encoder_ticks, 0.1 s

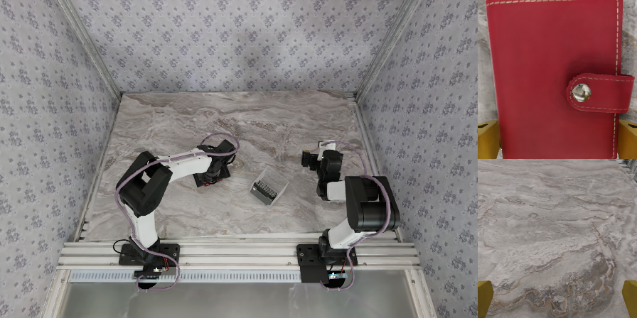R joints 0 89 21 40 7 0, 376 -325 58, 88 -12 -47, -10 -99 6, 93. L joints -42 107 66 -41 -13 -61, 291 106 14, 24 11 -97, 37 -93 -1, 76. Camera -167 -1 955, 50 0 -87, 0 -100 0
2046,3066,2289,2508,2126,2043,93,1570,3266,2796,1578,1900,1350,76

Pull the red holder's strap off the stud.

2046,3066,2289,2508,2126,2043,93,1571,3265,2792,1589,1899,1349,73
